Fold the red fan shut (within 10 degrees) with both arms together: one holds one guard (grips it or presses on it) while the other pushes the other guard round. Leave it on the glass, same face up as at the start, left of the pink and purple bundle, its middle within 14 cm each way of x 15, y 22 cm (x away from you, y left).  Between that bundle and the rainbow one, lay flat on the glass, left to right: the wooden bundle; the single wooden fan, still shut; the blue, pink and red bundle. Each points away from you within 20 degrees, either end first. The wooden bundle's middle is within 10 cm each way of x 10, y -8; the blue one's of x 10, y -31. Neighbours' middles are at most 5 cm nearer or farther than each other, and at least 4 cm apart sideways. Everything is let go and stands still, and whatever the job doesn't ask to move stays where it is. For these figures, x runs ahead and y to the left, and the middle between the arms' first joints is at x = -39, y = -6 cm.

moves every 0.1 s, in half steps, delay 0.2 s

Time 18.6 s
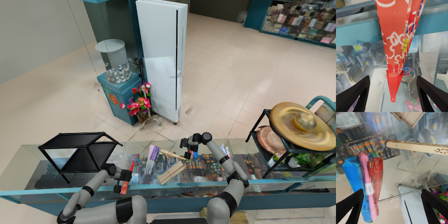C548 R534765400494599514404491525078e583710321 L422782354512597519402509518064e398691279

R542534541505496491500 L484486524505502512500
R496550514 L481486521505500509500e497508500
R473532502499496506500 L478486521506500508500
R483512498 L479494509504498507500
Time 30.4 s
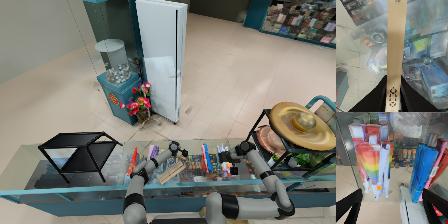C548 R593756370499598518400500497081e610688288 L502791400487599503467498406016e457714328

L503460500
L500446500
L494446499
L490470498e493470504
L493490498e498480501
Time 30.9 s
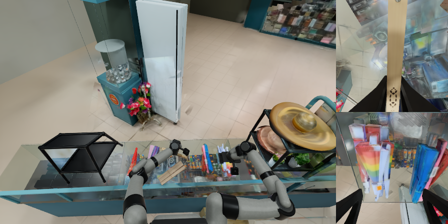C548 R593756370499598518400500497081e610688288 L504783400487599505465500406016e456711329

L494500499
L496502501
hold
hold
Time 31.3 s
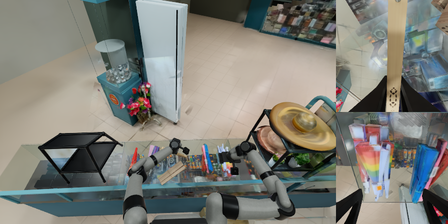C548 R593756370499598518400500497081e610688288 L503780400486599504465499406016e455708329

hold
hold
L502474499
L506448498
L526446494500522500490
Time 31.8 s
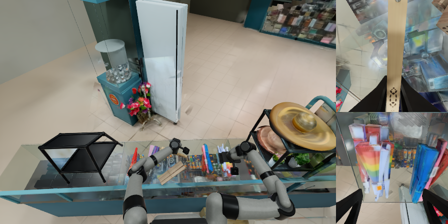C548 R593756370499598518400500497081e610688288 L503780400486599504466499406016e455707329

L547464487499544498490
L559488477497558500490e508474501
L562496477498562501490e517476502
L567494484500562500490
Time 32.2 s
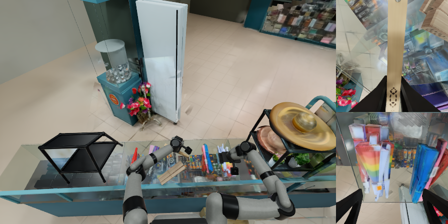C548 R593756370499598518400500497081e610688288 L509772398488599507448499414016e455703330

L574494483502562499490
L576494482502562499490
L576494482502564499490
L573496484502562499490
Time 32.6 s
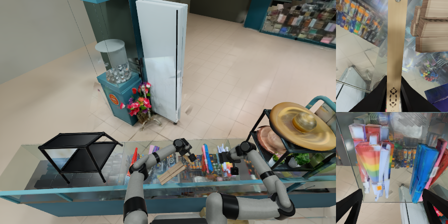C548 R593756370499598518400500497081e610688288 L522773393491599510416498445016e459700330

L570500484502562499490
L561530486500548497490
L551558486499534498490
L530576486497518500490
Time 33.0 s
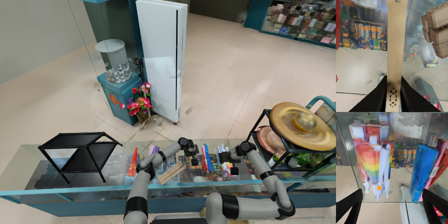C548 R593756370499598518400500497081e610688288 L535773391497599514401499485016e468701331

L515574487497506500490
L509548492
L508528494
L509512495
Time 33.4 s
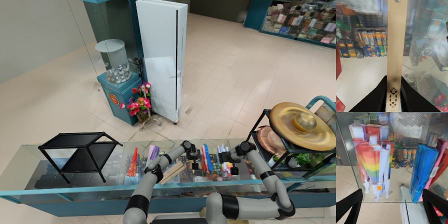C548 R593756370499598518400500497081e610688288 L539786390497599514400498495016e477705330

L509508495e500512500
L505508496499502498524
L503508495499502498524
L503504495500502500521
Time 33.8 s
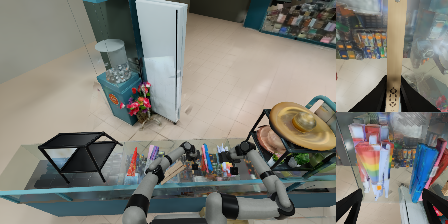C548 R593756370499598518400500497081e610688288 L539789390498599514400499495017e478707330

L502502496
hold
L497504497
L497504497
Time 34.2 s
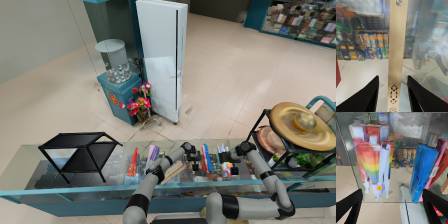C548 R593756370499598518400500497081e610688288 L540789390499599514400500496039e478708329

hold
hold
hold
L498466501
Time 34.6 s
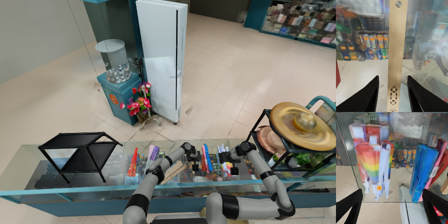C548 R593756370499598518400500497081e610688288 L540790389499599514400500496039e477708330

L500432500
L490388503
L475366505
R463500497498512501508 L418402501
R427500493498524501508 L371446495504494502500e366472489
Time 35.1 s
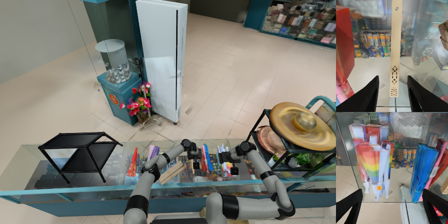C548 R593756370499598518400500497081e610687288 L540775387500599512400501497039e470703330

R387494489497532500505 L335484489501490504500e353482473
R373488491499538498500 L331492487499490506500
R361492485497540500500 L343490482500494503500
R352496485497540503500 L357478484502494499500
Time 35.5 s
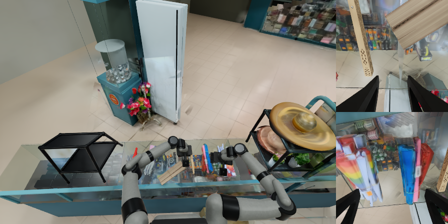C548 R577757369503599517401500517088e609685288 L517764385499599514400500495039e447696327

R351498483495540504500 L357478481
R350496482495540504500 L353484479503496500500e405480433
R347498478494538505500 L354482478e413484426
R344496481495536504500 L354484478502494499500
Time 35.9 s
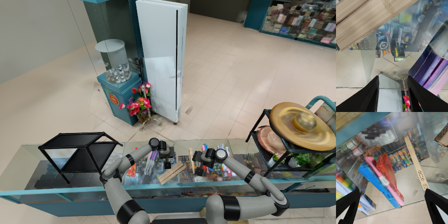C548 R549756366507599513412499548088e606691294 L488761381498599515400499492039e426690317

R345496483495538504500e418554596 L353490476500494500500
R338492480497538505500e397512601 L354484481
R370520491500532503500 L374482482502496499500
R395550496501524502500 L391486484e465494448
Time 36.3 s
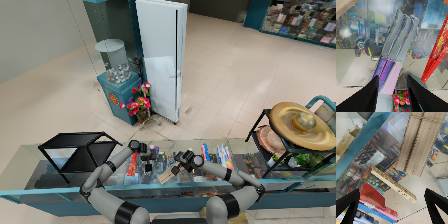C548 R520758362507599507431500572088e594704310 L459758376498599516400499490039e412685303

R446578488496512501500 L441494492e479504471
R481576490494502499500e475508510 L484504493
R499542498e491488505 L511508494
R501510502 L510502497
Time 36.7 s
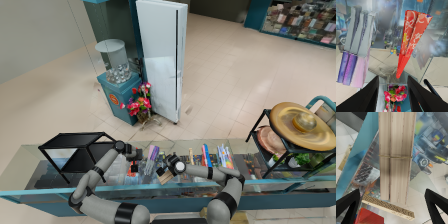C548 R503769361507600506442499582088e580709321 L441755374496598517401499487039e407682294

R492490506 L510500500
R491492502 L509500498
R493494501 L507500499
R494496502
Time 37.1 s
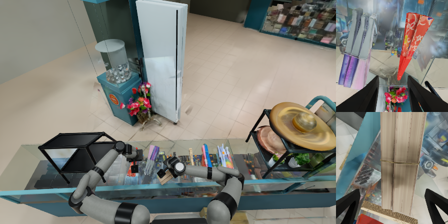C548 R504773361509600504442501582088e579708321 L441756374497599517401499488039e407683294

R496496501
R497498500
hold
hold
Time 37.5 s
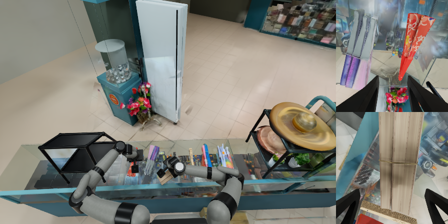C548 R504773361508600505442501582088e579708321 L442756374498599517401500488039e407683295

hold
R493518504500504500500
R486534509
R491558505
R500574497e484510506
R504572492e485502504
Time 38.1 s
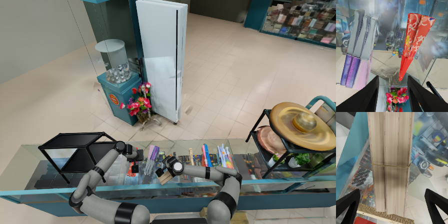C548 R501775363507600507444498583088e577710322 L442756374498599517401500488039e407683295

R503556495
R501524504500502500460
R503514497497500500460
R505508496499500498460
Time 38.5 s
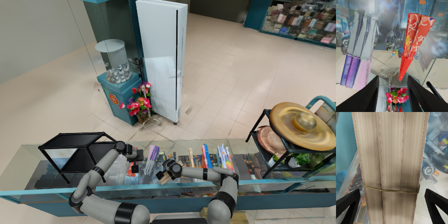C548 R501787363507600506444499583081e574712323 L442756374498599517401500488039e407683295

R505508496499500498460
R505506496499500498460
R503506497499500498460
R504480499
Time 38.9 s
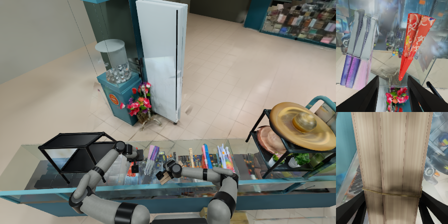C548 R501787363507600506444499583065e574712323 L442756374498599517401500488039e407683295

R504456499
R503460497
R504478502e503476503
R509496498e501484502
R507496502
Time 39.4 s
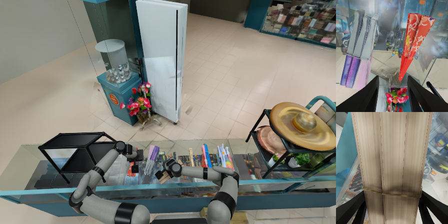C548 R500782362507600506443499582065e574710323 L442756374498599517401500488039e407683295

R505498503
R505500503
R505500503
R504500502
hold
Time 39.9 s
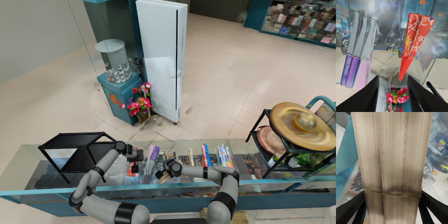C548 R500782362507600505444500583065e574708323 L442756374498599517401500488039e407683295

hold
hold
R502482506500498500490
R505464512500496500490
R506468523500474500490
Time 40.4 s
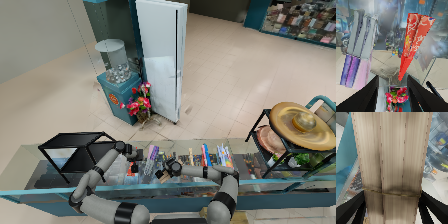C548 R501781362508600505444500583065e575708323 L442756374498599517401500488039e407683295

R504478530500452500490
R512494539500446500490e512468498
R519498552500448500490e504470502
R517492556502446499490
